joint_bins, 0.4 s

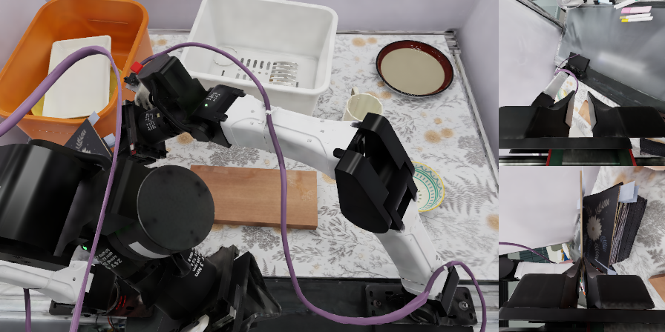R joints 59 128 111 -17 -32 57, 200 266 200, -10 88 -46, 30 -42 -86, 3. L joints -95 69 93 -63 24 62, -69 4 360, -46 -66 -59, -36 75 -56, 26. Camera -118 8 775, 48 2 -88, 3 -100 -1

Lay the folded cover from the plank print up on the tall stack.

128 128 127 129 128 128 0 128 128 128 128 128 128 72
